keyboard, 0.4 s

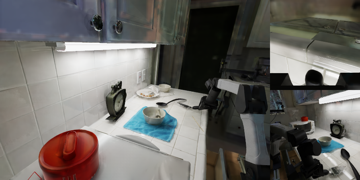R 493 442 871, 4 93 35, -38 34 -86, 29. Camera 679, 1 34 94, 100 -3 0

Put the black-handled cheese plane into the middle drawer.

> f1 x29
